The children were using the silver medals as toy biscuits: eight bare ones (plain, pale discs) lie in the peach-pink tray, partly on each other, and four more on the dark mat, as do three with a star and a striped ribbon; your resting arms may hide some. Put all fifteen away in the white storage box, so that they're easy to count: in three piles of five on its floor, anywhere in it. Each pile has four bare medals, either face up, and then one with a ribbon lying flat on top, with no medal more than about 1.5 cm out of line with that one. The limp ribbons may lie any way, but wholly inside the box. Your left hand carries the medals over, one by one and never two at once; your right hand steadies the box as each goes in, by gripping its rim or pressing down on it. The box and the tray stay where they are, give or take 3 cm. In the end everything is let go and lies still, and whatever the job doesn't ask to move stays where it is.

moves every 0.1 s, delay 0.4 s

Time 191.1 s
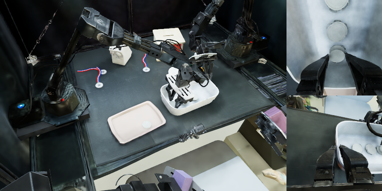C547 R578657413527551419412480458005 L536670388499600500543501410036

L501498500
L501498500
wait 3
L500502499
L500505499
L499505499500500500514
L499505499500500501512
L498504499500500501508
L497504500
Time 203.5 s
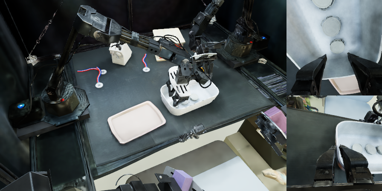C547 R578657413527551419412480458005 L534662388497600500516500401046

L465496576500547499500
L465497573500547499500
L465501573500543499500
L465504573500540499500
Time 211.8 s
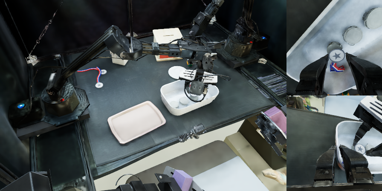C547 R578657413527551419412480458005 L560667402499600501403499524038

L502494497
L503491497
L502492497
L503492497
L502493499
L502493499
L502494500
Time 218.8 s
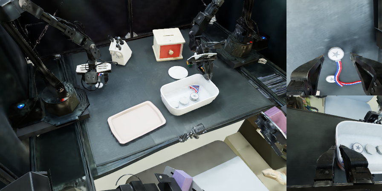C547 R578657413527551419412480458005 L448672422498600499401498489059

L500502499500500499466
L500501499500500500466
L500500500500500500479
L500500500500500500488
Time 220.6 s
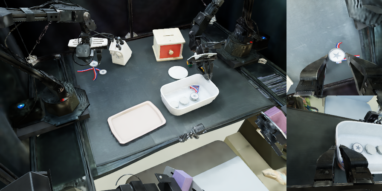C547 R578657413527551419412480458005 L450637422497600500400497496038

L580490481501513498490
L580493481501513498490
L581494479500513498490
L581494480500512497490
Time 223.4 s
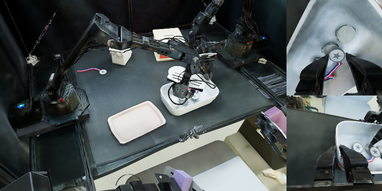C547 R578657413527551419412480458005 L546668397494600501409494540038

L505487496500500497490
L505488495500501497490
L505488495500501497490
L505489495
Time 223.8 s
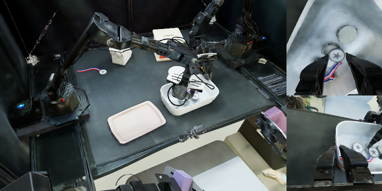C547 R578657413527551419412480458005 L547669397496600501409496540038

L504490496
L504490497
L503492500
L502494501
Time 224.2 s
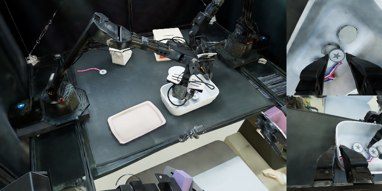C547 R578657413527551419412480458005 L547669397497600501409496540038

L501496501
L502498502
L501499502
hold
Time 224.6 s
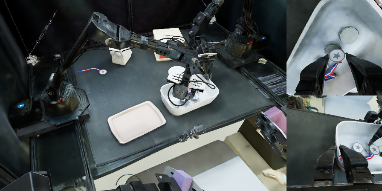C547 R578657413527551419412480458005 L548667395498600501409498541038

hold
hold
hold
hold
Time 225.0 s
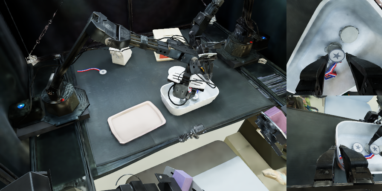C547 R578657413527551419412480458005 L548666395499600501409498541038

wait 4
L500504498
L499509496
L499509496
L497512497
L496510497500500501514
L495510498500500502511
L495508497500500502507
L496507497
L496507497
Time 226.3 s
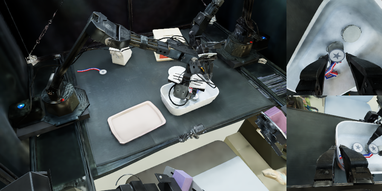C547 R578657413527551419412480458005 L549667396501600501409500541038

L496507497
L496495497
L498481498
L491464499499483501512
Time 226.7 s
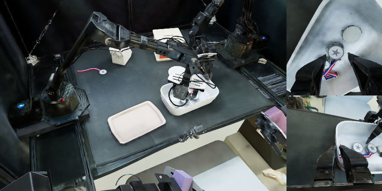C547 R578657413527551419412480458005 L549667396501600501408500540048

L487449502500465499512
L477453504500456498507
L466465506500454499500
L460482508500453500500
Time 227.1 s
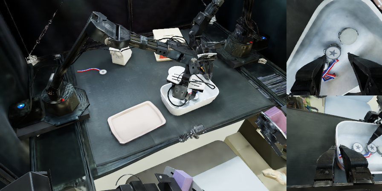C547 R578657413527551419412480458005 L547666395498600501407498537050

L458491510500452500500
L459497511500452500500
L461499511500452499500
L462500510500452500500
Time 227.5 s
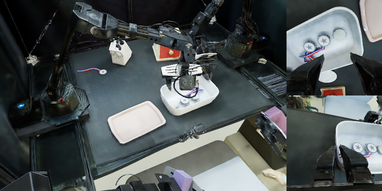C547 R578657413527551419412480458005 L539653395499600501400499491059

L463500509500452500500
L464501509500452500500
L465502509500453500500
L465501509501453500500
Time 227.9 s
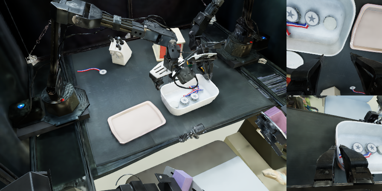C547 R578657413527551419412480458005 L523650397499600500429499429059

L465502509500452500500
L466502510500452500500
L466503511500452501500
L467503511500453501500
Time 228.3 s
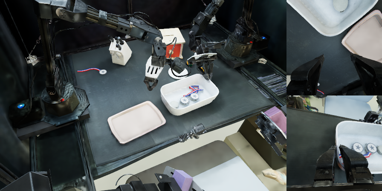C547 R578657413527551419412480458005 L512650399499600500475500403059

L467503512500453501500
L467504513500452501500
L466504513500452501500
L467505514500453501500
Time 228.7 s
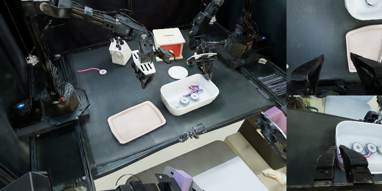C547 R578657413527551419412480458005 L498650401500600500544500410059

L467504515500453502500
L467505517500452502500
L466505518500452502500
L466506520499453502500
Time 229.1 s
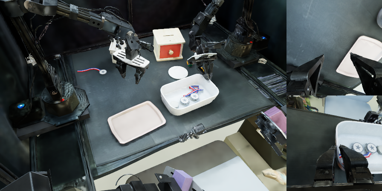C547 R578657413527551419412480458005 L489649403501600500584499445059

L465506521499453502500
L466506523497452501500
L467505524495452500500
L468506527494451499500
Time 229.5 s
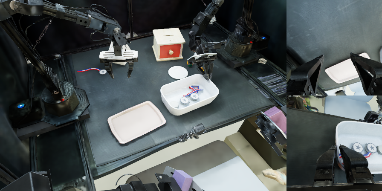C547 R578657413527551419412480458005 L477649409502600501599498511059

L469506529494451498500
L469507533494451496500
L470507536495451495500
L472510536495455495500
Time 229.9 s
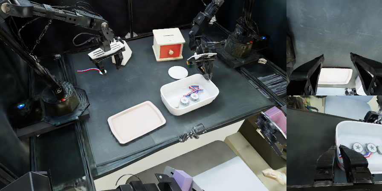C547 R578657413527551419412480458005 L467649417505600499575497566059

L475511535496460495500
L478516532497470496500
L481519529497478497500
L486526523497488499500
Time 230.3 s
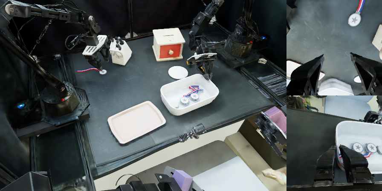C547 R578657413527551419412480458005 L457649429513599500523497597059

L489531520497494500500
L496533514497499501500
L500534508497500501500
L503532504
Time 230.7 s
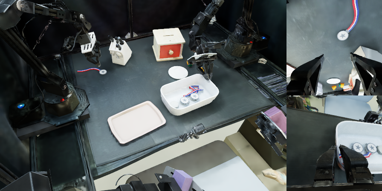C547 R578657413527551419412480458005 L450652441519598505488497599059

L503532501
L502524497497501502500
L501516495497502501500
L499511494497502501500
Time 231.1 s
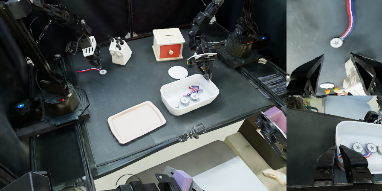C547 R578657413527551419412480458005 L450660446520598506484498599059

L498510494496501502500
L498510495496501502500
L498509494497501502500
L499506496
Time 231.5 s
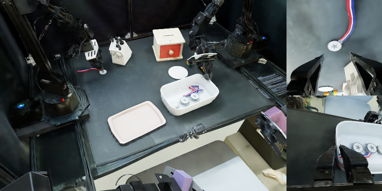C547 R578657413527551419412480458005 L451665448520598506484497599059

L499504497
L499502499
hold
hold
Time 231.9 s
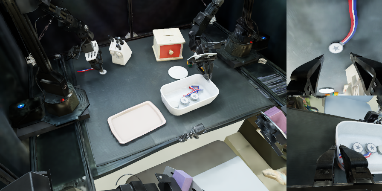C547 R578657413527551419412480458005 L450666447519598504484499599059

hold
L502504500499497500500
L505508501499495500500
L506510501500494500500
L505510501500494499500
L502506500500496499500
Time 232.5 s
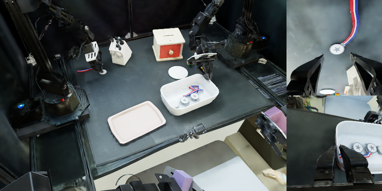C547 R578657413527551419412480458005 L450667446518598503485499599059

L501506500
L500507500
L500505500
L500504500
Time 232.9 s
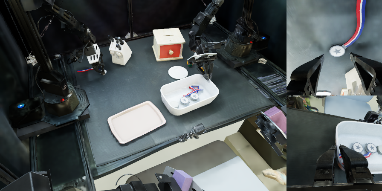C547 R578657413527551419412480458005 L452671446518598504478500598059

L500504500
L501504500
L500505498
L500503498500501501466
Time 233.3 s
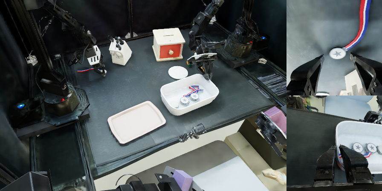C547 R578657413527551419412480458005 L452672446518598504476501597059

L500501499500500501466
L499501499500501500478
L499501498499501500488
L499501499500500500488
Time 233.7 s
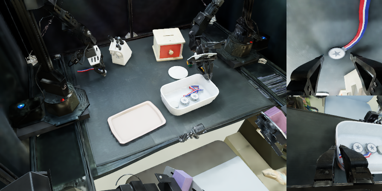C547 R578657413527551419412480458005 L452673447519598505476500597059

L499502498499500501488
L499501499
L498502499
L498502499
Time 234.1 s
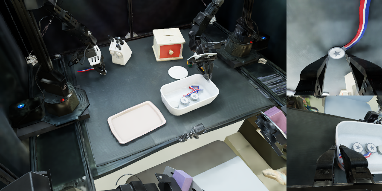C547 R578657413527551419412480458005 L452673447519598505476500597038

L499502499
hold
L499502499
L498501500
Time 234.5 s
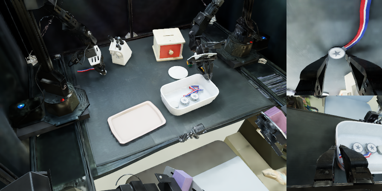C547 R578657413527551419412480458005 L452673447519598505476500597038

L499502499
L499502499
hold
L496489499
L494478498
L492463499
L492454503
L491446504503506499490
L490442504503512499490
L491440503502520499490
L492440501502525499490
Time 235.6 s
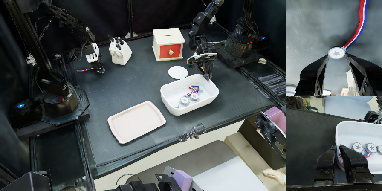C547 R578657413527551419412480458005 L450666444517598502477502597038

L499439498502532499490
L505437495502536499490
L521442490502542500490
L536447484503547501490
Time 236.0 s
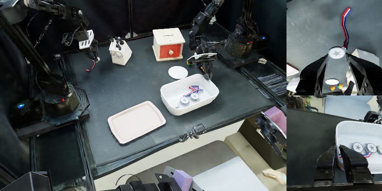C547 R578657413527551419412480458005 L448650444518598500490502600038

L550462480505550503490
L555475480506551505490
L557486481508551505490
L557492481510551504490
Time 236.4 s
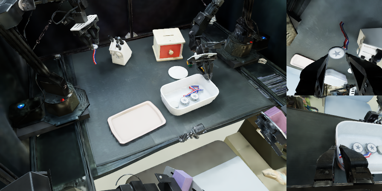C547 R578657413527551419412480458005 L451629440516598491540502592038

L557495482510551502490
L559494482510550500490
L560495482507550499490
L561494482504550498490
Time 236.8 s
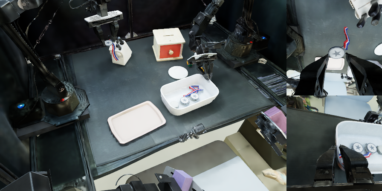C547 R578657413527551419412480458005 L467622433505599490582502557038

L563494481502550498490
L565493479501549497490
L571492476501549497490
L574492474501548497490
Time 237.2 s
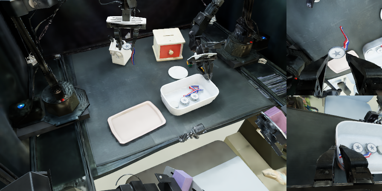C547 R578657413527551419412480458005 L486622425498600498600502498038

L576493472501542497490
L576491472501535497490
L576491472501520495490
L576489472501509492490
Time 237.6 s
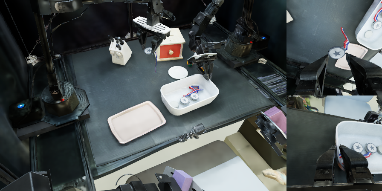C547 R578657413527551419412480458005 L511623417497600499575501434038

L572499472502503485490
L567510471502501480490
L549527473501500486490
L534538477500500494490
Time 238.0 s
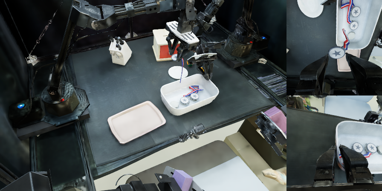C547 R578657413527551419412480458005 L534624409497600499547501412038

L505537480499500505490
L483532484499500511490
L468525485500501507490
L460523485
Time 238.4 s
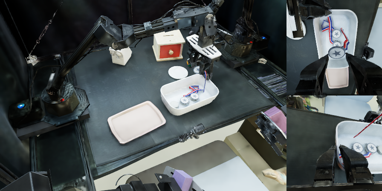C547 R578657413527551419412480458005 L557635398510600501545497411038

L461511485500500496490
L462507486500500494490
L472507489500500494490
L481506492500500494490
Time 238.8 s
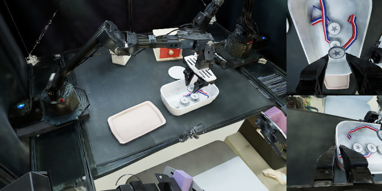C547 R578657413527551419412480458005 L550654392495600500544502410038

L493502495500500495490
L500500498500500495490
L505497499500500495490
L506496499500500495490
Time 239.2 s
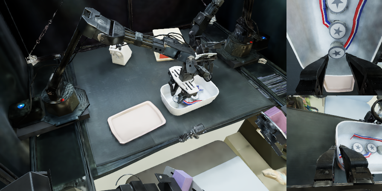C547 R578657413527551419412480458005 L537662388495600500544502410038

L506492499500500496490
L505491500500500497490
L505491499500500497490
L505490499500500497490
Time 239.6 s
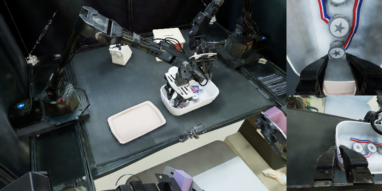C547 R578657413527551419412480458005 L534668387496600500544501410038

L505490499500500497490
L505490499500500497490
L505490500500500497490
L505490499500500497490
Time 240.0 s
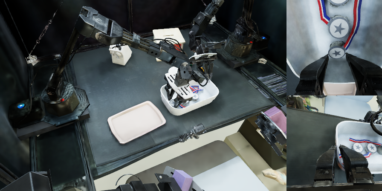C547 R578657413527551419412480458005 L534668387497600500544501410038

L504491499
L503494500
L503496500
L502498500
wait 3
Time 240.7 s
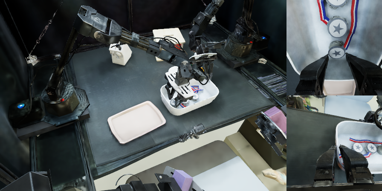C547 R578657413527551419412480458005 L535666387499600500544500410038

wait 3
L498504501
L496508503
L495509503
L494510503
L495507503500500501514
L496505502500500501511
L495505503500500502507
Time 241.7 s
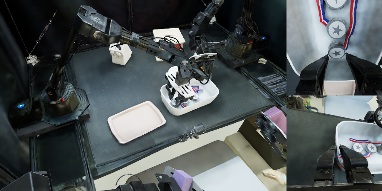C547 R578657413527551419412480458005 L535667387500600500545500410038

L495505502
L495504502
L495505503
L496497503
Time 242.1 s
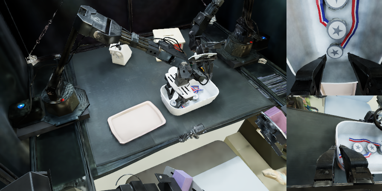C547 R578657413527551419412480458005 L535667387501600500545499410047

L496488501
L498469501
L502452502
L508438503
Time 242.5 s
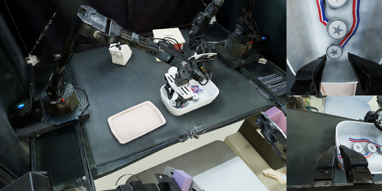C547 R578657413527551419412480458005 L535668387501600500545499410047

L512434505
L517444508
L519455510
R500500500500500500529 L514475508
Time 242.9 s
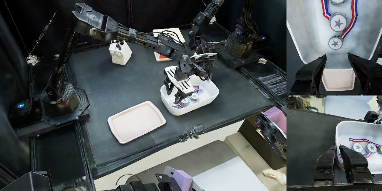C547 R578657413527551419412480458005 L533660387498600500544501410047

R499500500500500500529 L507494505
R499500499500500500519 L503503503
L502505502
L502505502
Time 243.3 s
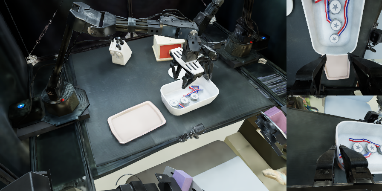C547 R578657413527551419412480458005 L538640388500600500544500410047

L502505502
L502504501
L501502501
hold
